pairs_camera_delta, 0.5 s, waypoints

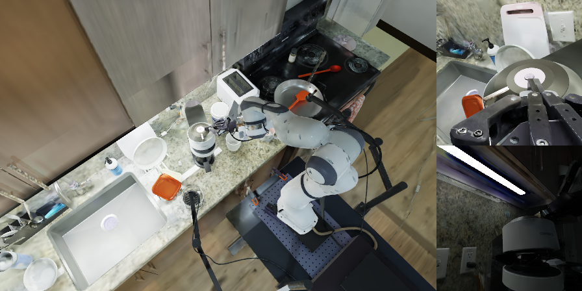R -56 -85 1396, -92 11 36, 21 -64 74, 0. Camera 1556, -1 -47 -89

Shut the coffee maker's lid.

position x=+5 y=+33 z=+21 rotation rx=+0.3 ry=+0.5 rz=-0.1 grip=-1
